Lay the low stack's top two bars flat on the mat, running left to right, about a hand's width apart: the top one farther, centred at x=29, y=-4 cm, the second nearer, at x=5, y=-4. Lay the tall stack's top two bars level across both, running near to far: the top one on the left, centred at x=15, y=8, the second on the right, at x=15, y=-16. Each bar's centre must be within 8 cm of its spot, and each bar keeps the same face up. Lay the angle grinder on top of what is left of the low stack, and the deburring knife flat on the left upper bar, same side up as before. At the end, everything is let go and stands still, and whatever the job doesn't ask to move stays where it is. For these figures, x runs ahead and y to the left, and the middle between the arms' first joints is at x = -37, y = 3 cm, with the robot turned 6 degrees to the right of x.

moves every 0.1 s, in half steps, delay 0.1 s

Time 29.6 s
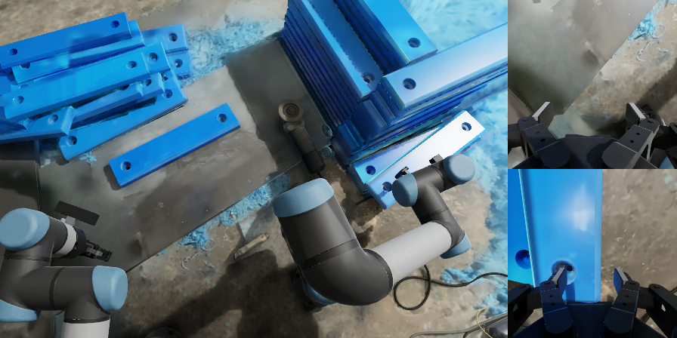C571 R627776327493599510557512419056 L396729276500600498595500467085

R600500507560506538500
R601500511562506540500
R598508519565506543500
R590514527564504541500
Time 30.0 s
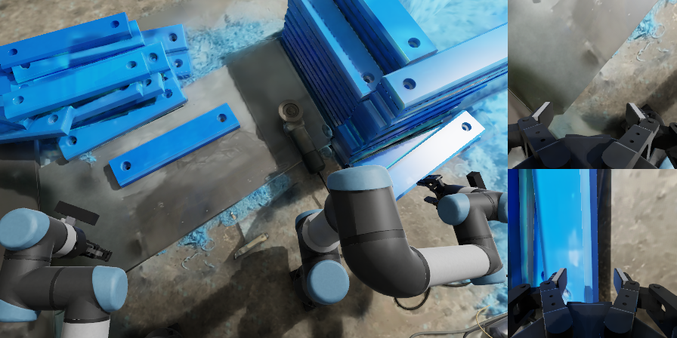C571 R642776328474588541548548427056 L396729276500600498595500467085

R578524538564502541500
R571528544564502541500
R561536552564502541500
R554542558564502539500
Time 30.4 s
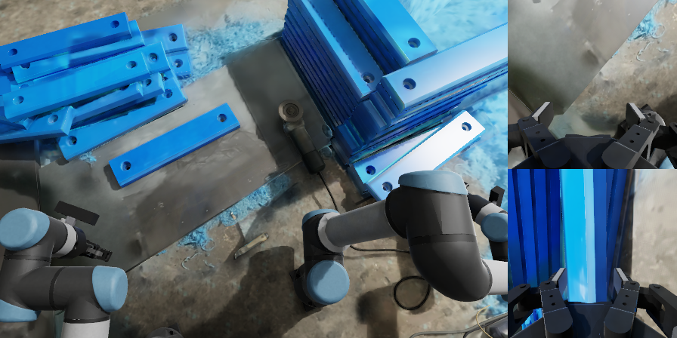C571 R658780336454549574526587458056 L396729276500600498595500467085

R543540554555500535500
R535538550548500530500
R522526534533500519500
R514520526521500514500
